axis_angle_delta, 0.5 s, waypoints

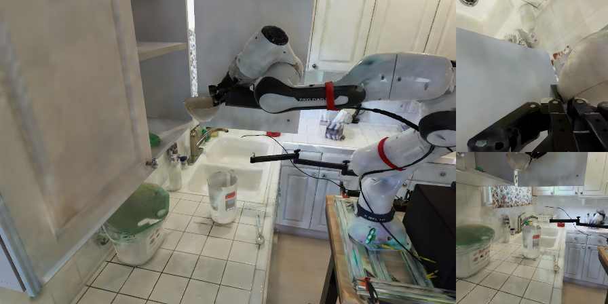R 595 12 588, 56 -49 -67, 77 60 22, 7. Camera 375 924 856, 17 -88 -44, -98 -19 0

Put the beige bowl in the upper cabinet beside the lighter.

position: 14.5 -1.7 -1.0; rotation: 0.90 -0.43 0.11 1.7; gripper: 0.0
